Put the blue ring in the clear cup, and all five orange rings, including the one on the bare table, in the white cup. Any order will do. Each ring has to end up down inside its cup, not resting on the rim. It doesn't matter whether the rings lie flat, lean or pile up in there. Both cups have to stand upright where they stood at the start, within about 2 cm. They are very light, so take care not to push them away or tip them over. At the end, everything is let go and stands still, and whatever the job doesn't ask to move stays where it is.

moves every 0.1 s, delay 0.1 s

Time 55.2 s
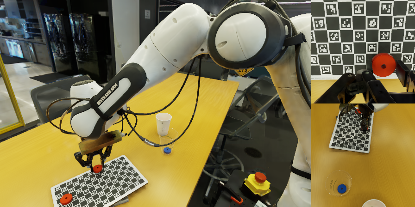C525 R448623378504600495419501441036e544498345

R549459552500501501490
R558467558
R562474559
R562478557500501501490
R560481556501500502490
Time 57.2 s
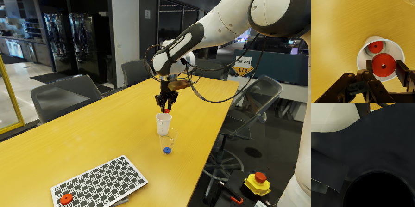C525 R518598451501600500419501441036e573484356

R491503509
R491503509
R493503508
R495503506
R498502504
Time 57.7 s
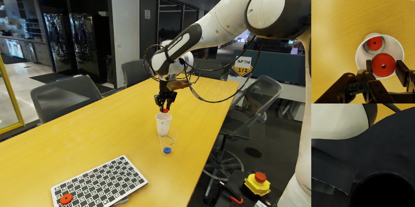C525 R516599453500600499419499441036e572485357

hold
hold
R501498499
R501498498
R501498498
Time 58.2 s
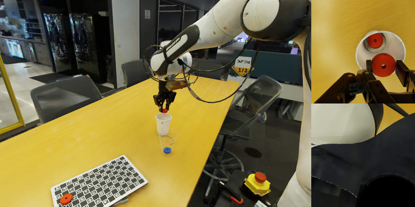C525 R516599453500600500419500441036e571486358

R501499498
R501499498
R501499498
R501499498
R501499498
R501499498
R501499498
R501499498
R501499498
R501499498
R501500498
R501500498
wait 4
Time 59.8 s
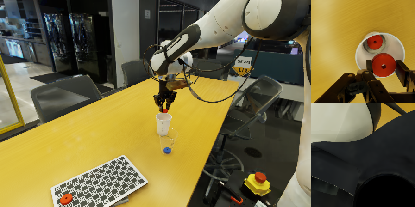C525 R516599453500600499419500441036e571486357

hold
R499505501
R499509501
R499517501
R498525503
R497532505
R496537507
R495538507
